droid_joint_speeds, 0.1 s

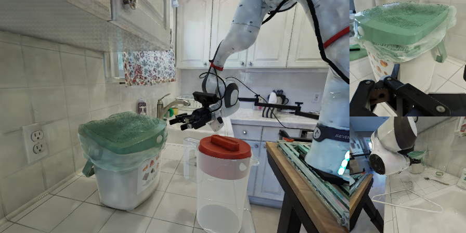R joints -27 27 0 -139 106 104 14, 541 -25 181, 71 68 -18, 69 -72 -1, 89. Camera 390 622 370, 22 -95 -22, -97 -23 1

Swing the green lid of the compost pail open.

[0.11, 0.11, 0.15, 0.20, 0.18, 0.16, 0.04, 0.00]
